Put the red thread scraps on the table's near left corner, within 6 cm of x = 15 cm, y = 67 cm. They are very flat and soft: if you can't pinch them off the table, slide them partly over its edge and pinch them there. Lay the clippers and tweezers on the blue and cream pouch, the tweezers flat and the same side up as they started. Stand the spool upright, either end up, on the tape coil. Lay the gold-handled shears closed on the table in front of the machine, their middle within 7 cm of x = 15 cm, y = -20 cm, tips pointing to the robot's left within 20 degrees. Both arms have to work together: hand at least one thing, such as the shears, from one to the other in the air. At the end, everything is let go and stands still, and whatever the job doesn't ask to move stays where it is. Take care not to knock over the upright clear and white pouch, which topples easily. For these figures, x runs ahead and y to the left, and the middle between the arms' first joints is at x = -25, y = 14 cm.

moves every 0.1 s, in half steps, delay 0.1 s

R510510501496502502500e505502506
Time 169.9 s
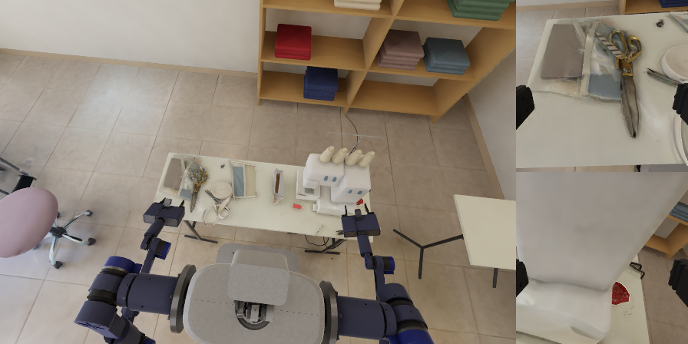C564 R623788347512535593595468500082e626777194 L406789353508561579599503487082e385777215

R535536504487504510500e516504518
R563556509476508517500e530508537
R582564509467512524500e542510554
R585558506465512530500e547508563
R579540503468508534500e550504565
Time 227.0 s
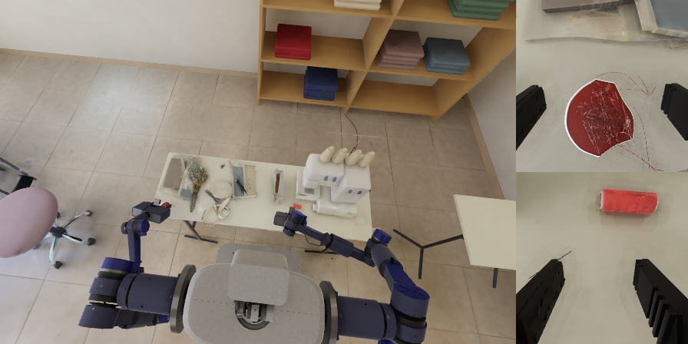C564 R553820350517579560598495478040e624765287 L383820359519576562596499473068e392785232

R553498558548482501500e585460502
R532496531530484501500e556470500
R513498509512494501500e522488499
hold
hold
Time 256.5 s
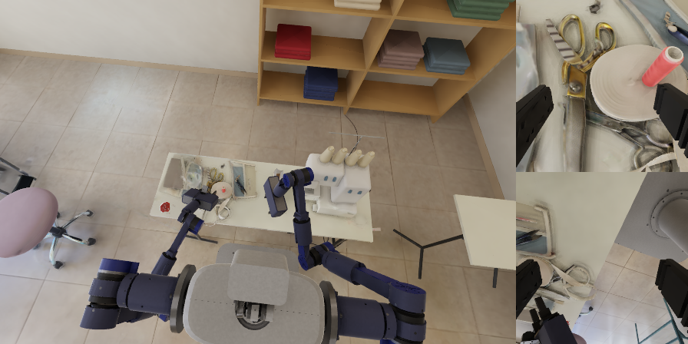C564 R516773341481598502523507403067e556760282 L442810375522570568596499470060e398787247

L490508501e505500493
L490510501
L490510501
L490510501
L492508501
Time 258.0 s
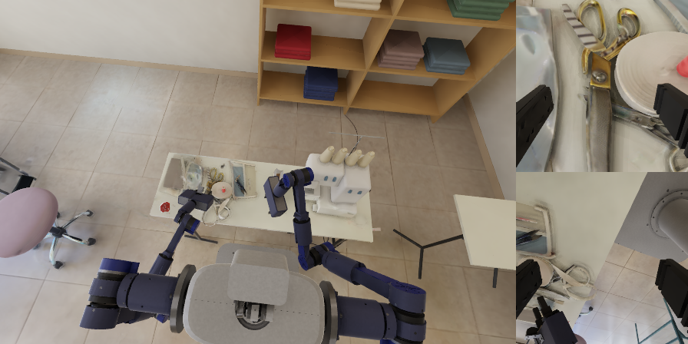C564 R516773341481598502523507403067e556760282 L436815376520570569596499472060e395787245

L496504500500498500500
L496504500
L496504500
L494504501
L496504498
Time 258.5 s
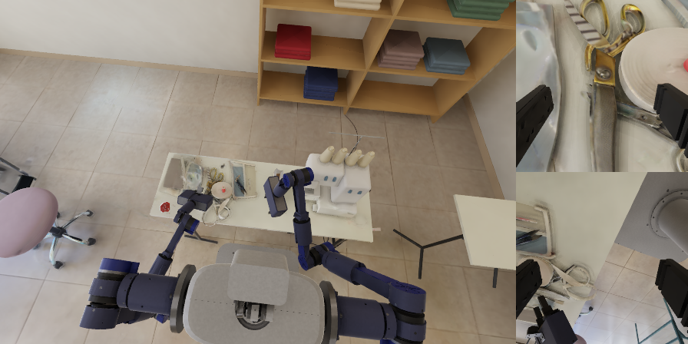C564 R516773341481598502523507403067e556760282 L435816376520570569596499473060e395787245

hold
hold
hold
hold
L498512500486498504476
L498526500475496507476
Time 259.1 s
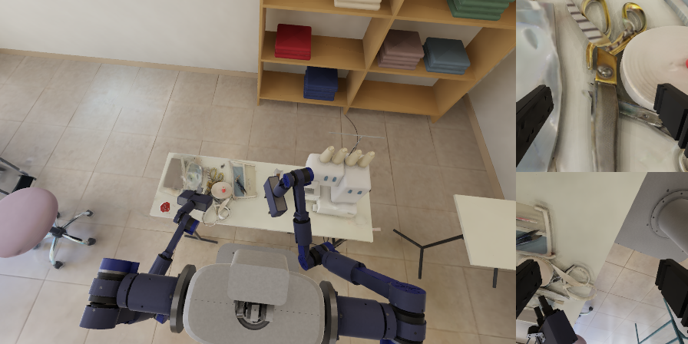C564 R516773341481598502523507403067e556760282 L434819374518574564596500474048e395787247

L500514502482498504488
L500514502480496504500
L500524500473496507500
L500514502482498504500
L500514504
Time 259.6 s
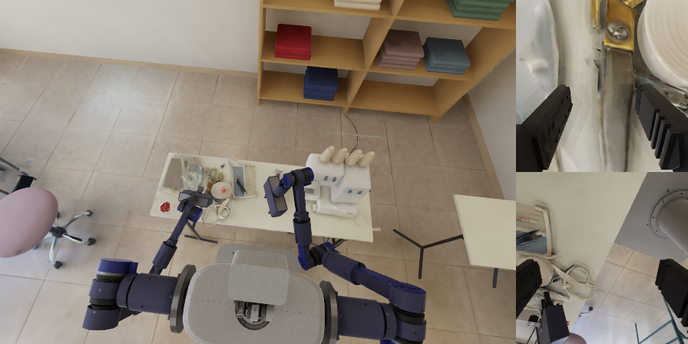C564 R516773341481598502523507403067e556760282 L433823376512586550597500476037e398787258

L502524502
L502518500
L500510500
L500510498
L500506498500500500463
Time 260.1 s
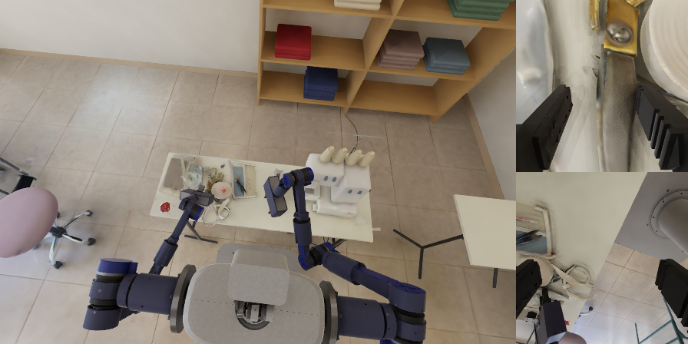C564 R516773341481598502523507403067e556760282 L434826377512585551597500476037e398787260

L500506496500500500463
L503510488498500500477
L499502494498500500491
L500504496498500500493
L499508490
